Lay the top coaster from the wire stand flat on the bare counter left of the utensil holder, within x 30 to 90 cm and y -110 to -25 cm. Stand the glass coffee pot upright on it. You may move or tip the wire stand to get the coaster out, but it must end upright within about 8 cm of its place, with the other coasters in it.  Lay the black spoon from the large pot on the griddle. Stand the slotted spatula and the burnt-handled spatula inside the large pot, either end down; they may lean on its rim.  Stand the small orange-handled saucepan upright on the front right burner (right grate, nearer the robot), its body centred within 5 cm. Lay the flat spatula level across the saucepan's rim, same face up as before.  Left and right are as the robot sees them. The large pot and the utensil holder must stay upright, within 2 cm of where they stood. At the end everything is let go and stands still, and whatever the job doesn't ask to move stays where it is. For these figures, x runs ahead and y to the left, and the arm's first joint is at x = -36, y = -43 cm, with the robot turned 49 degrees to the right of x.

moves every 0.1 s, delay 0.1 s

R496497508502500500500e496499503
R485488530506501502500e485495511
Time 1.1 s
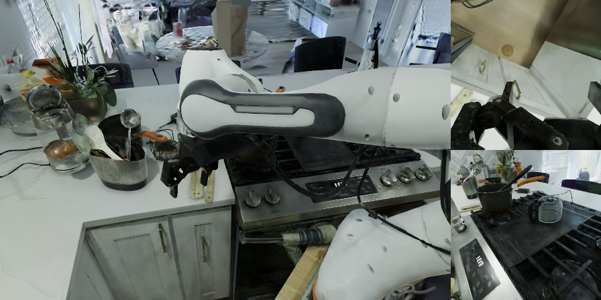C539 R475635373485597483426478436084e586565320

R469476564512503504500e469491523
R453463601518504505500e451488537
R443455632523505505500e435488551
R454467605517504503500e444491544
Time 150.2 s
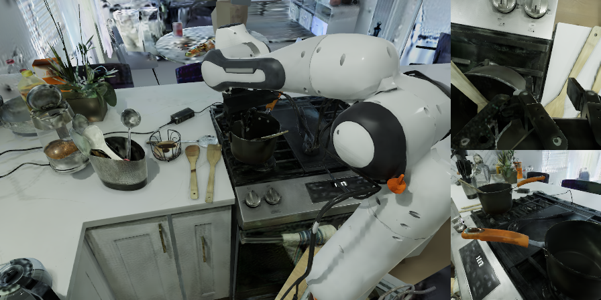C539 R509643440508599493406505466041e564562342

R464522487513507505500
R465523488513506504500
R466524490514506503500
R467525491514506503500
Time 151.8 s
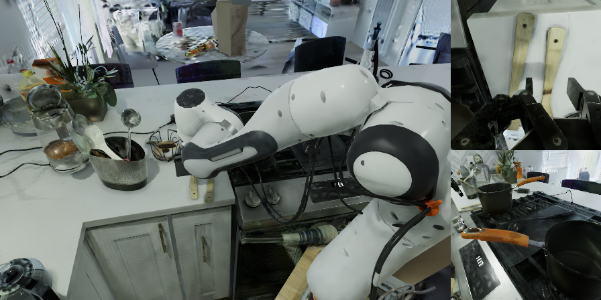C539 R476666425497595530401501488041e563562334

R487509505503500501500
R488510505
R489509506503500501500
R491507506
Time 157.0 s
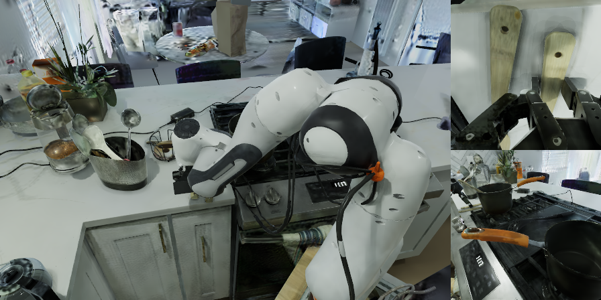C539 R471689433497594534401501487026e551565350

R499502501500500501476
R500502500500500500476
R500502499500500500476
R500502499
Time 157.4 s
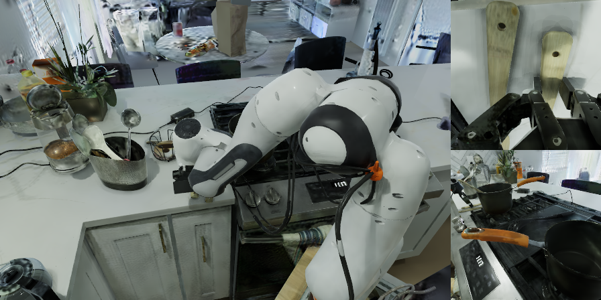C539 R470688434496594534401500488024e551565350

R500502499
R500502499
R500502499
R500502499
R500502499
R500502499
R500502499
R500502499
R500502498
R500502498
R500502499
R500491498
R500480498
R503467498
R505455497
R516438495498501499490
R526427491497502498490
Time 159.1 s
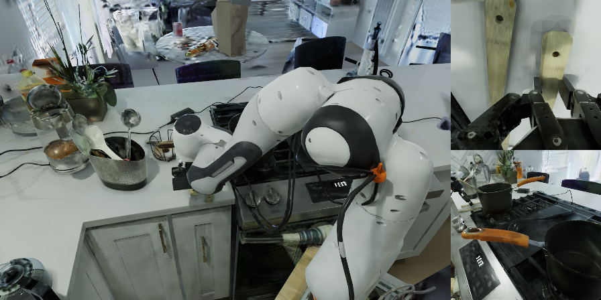C539 R469686434495594534401498489024e552565349

R534418488497503498490
R529435487497501498490
R531435485497501498490
R535436482495502499490
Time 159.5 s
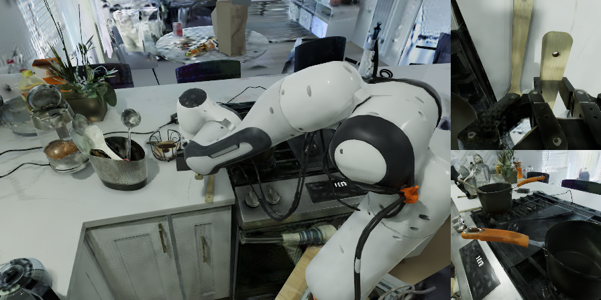C539 R477666435497594533400499493024e561562338

R540430481493503499490
R546425480491504500490
R549424479490504500490
R551431478488505501490
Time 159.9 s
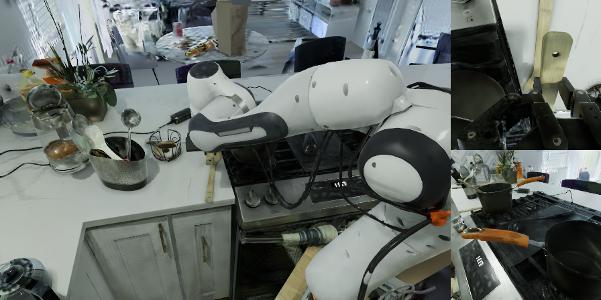C539 R488649434501596529400501499024e568562329

R551440478487505501490
R548453481485505502490
R544464484483504503490
R540477490479503504490
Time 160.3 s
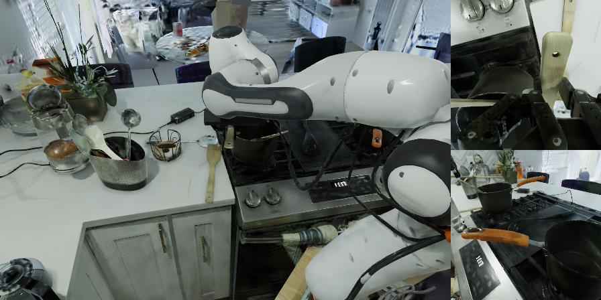C539 R504634432503598520400502508024e575563324

R537485494477502504490
R531497503474501505490
R524505510472499506490
R511505509478498505490
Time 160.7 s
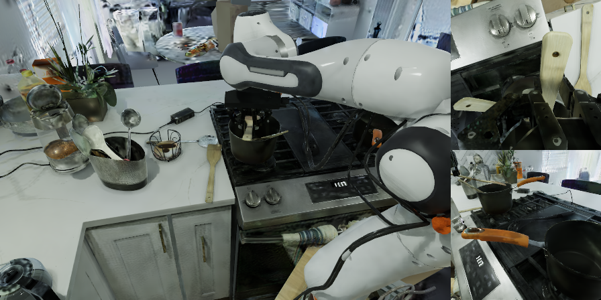C539 R518632433502600500401502515024e574562328

R503506510481497505490
R498504508483496505490
R496502505484496506490
R497500505486496506490
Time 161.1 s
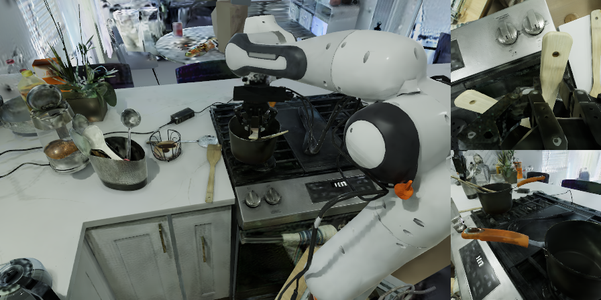C539 R522638438501599485401503516024e569562338

R496495502489496505490
R495493501491496505490
R494492499491496506490
R494492498491496506490
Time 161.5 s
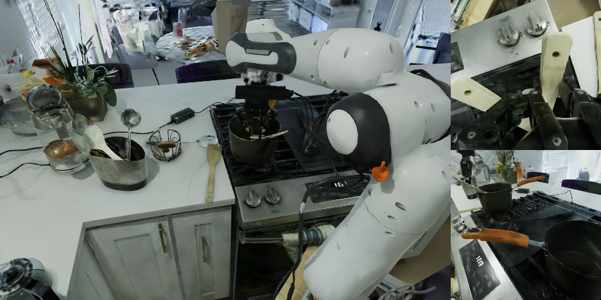C539 R523642441500597475401504515024e565563347

R494490497493496506490
R494491497493496505490
R495493497492496505490
R496494497492497505490
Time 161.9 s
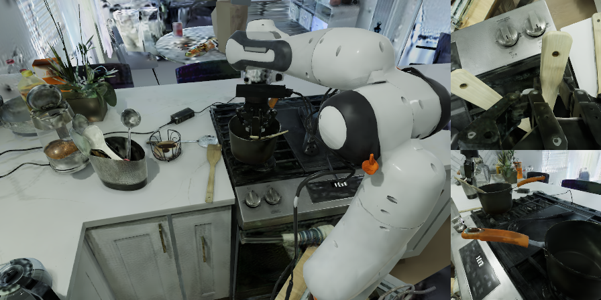C539 R523643443499596471401504514024e563564351

R497495498492497506490
R497495499494497505490
R497495499495497505490
R496495498496497504490
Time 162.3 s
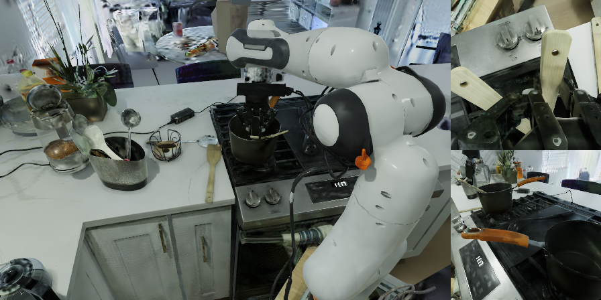C539 R523643443498594467401503514024e562564353

R496494497497497504490
R496494497497497504490
R496493496497497504490
R496493496497497504490
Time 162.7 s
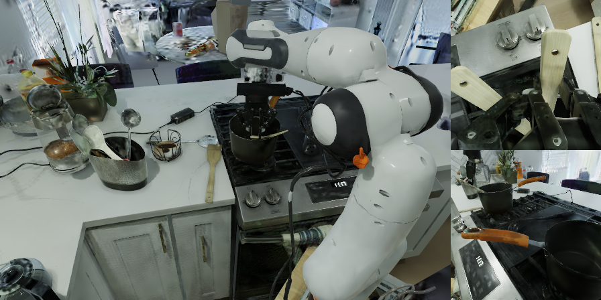C539 R523644443498594466401503514024e561565354

R496493496497497504490
R496493496498498503490
R496493496
R497494496500500501518
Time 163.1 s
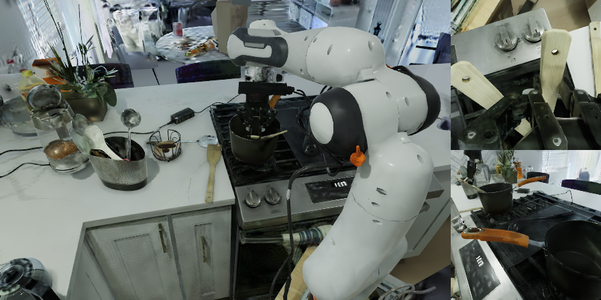C539 R523643443496593464401501512024e561565355

R498496497500500500518
R499498498500500500518
R499499498500500500510
hold
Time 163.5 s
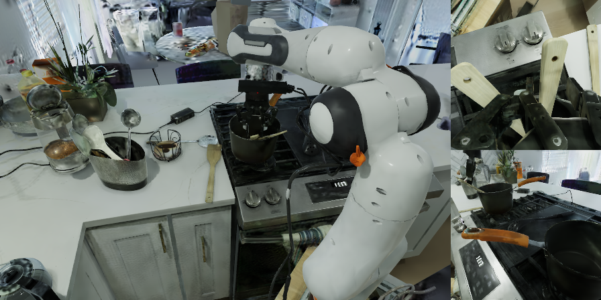C539 R523642443496593463401500511041e561565355

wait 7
R501488504
R502477508
R492471511505500499500
R483471514509499498500
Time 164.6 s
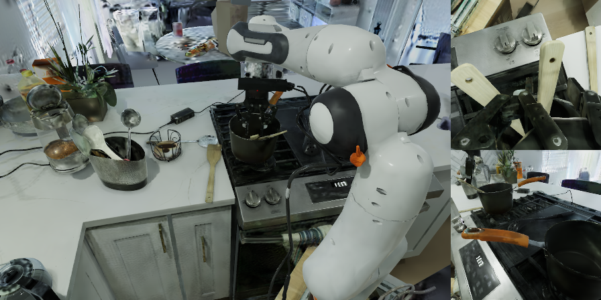C539 R522639443496593463401500511041e561565355

R471481510513499497500
R463491506517499495500
R461504501520499494500
R463513496522499495500
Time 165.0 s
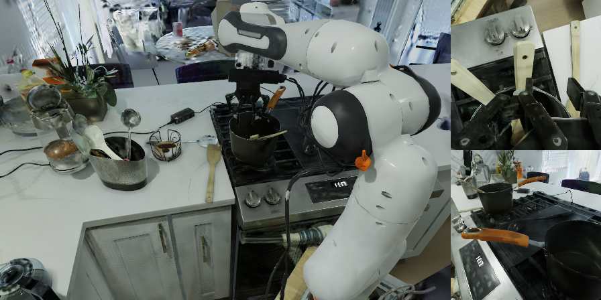C539 R513632445497596474400499508041e561564352

R469523488521499496500
R475528484520500496500
R480532481519500497500
R483534480519500498500
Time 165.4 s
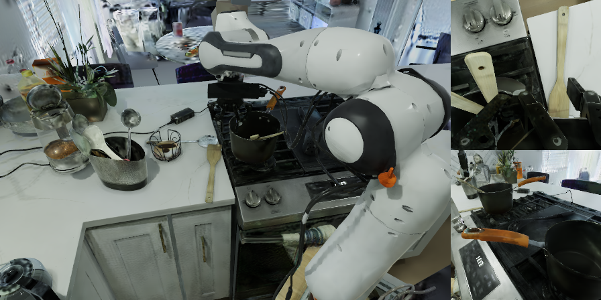C539 R501637441500600492400500506041e563563344

R484535479518500498500
R485535479518500498500
R486536479517500499500
R486536480516500499500
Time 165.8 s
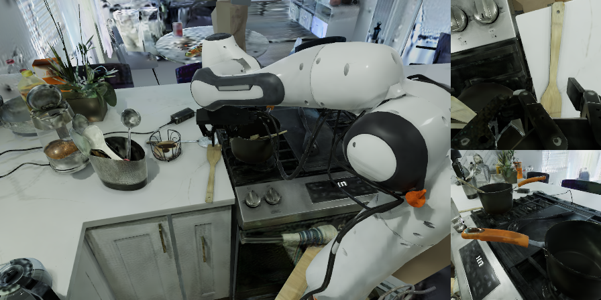C539 R494647435501600507400501506041e566562336

R487536481515500499500
R488535482515500499500
R492525488512500500500
R493522489511499500500
